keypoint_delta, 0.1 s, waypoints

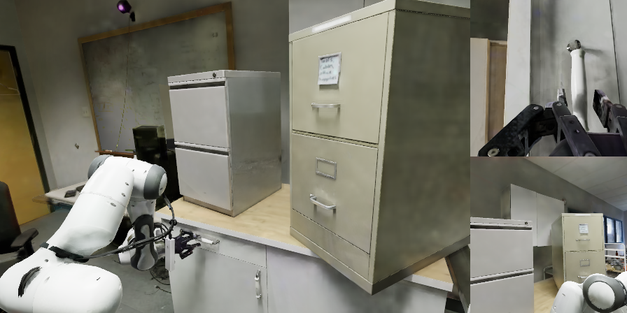R -207 669 1091, 86 14 50, -10 99 -12, 37. Camera 589, -1 24 97, 100 5 0

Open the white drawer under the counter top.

R515502507499506503499505500
